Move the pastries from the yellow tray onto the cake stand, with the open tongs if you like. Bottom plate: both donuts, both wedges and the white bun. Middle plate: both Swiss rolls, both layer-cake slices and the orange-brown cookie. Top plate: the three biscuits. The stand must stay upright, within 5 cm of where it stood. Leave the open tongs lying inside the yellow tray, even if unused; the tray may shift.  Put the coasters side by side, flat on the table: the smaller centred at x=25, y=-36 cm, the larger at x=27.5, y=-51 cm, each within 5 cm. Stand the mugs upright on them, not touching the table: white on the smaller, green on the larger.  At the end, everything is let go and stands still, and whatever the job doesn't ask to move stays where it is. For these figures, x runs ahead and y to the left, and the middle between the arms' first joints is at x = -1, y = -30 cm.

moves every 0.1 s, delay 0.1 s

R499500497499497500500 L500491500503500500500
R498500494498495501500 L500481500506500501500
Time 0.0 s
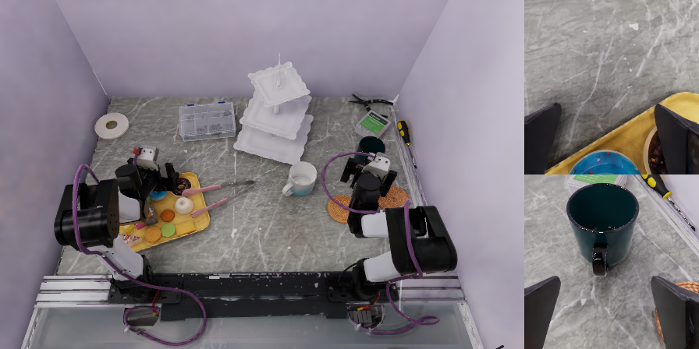C559 R588715387537515592593498463090 L421732391517539591599495484090

R496501489496491502500 L500470499508500502500
R495498486496488502500 L499459498510500502500
R492501482493484502500 L494459496505500502500
R487508479490480502500 L489467491499501502500
R482515474486474502500 L480474488492501502500
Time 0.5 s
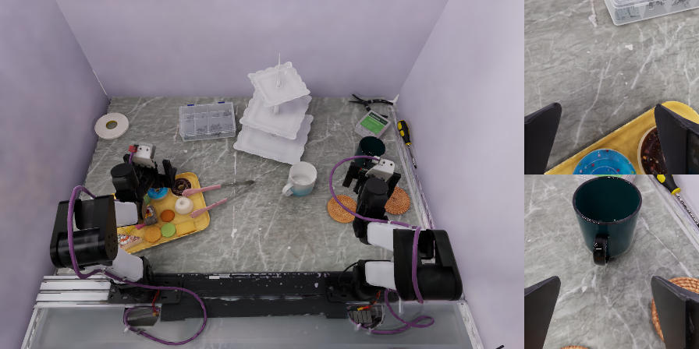C559 R588714383527518595596499472090 L420722390516532593599498484090

R477520470483470502500 L472473490489501502500
R474521467482466502500 L466470491488501502500
R470521465483463501500 L463472488487501502500
R471518465485462501500 L462478485485502502500
R472511466488460500500 L462481483485502502500
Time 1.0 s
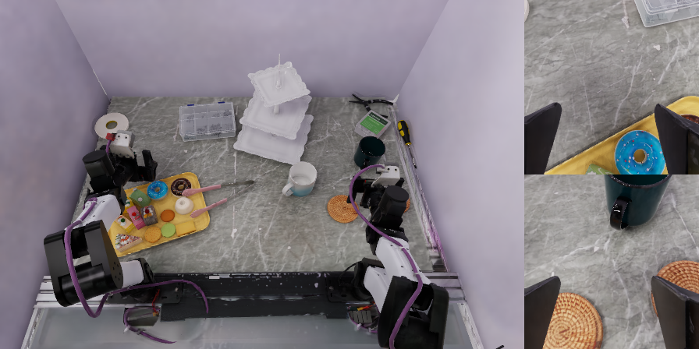C559 R584717372499532595600500501090 L406711387510542590599500489090

R474504471492460499500 L465482484486502502500
R476497475496459498500 L466485485487502501500
R477497478498460498500 L470489487488502500500
R479499480499461498500 L472491489489502500500
R481500483500463499500 L477489492493502500500
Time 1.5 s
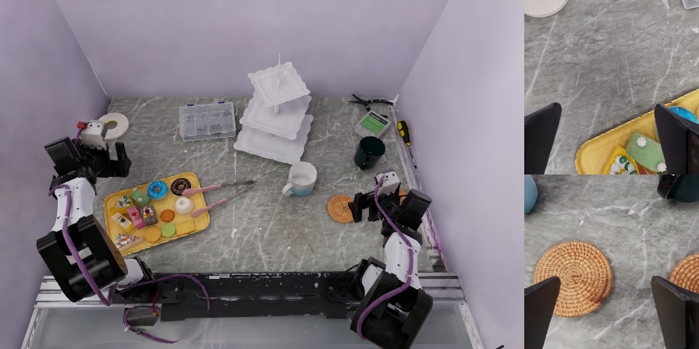C559 R581720362466544583593501538090 L389704382505556583600502493090

R483499485501465499500 L480486496496502500500
R485497487502468499500 L489487498
R486494489504470499500 L495489500
R487494490504473501500 L500491501501503499500
R488495491503475502500 L501491502502503499500
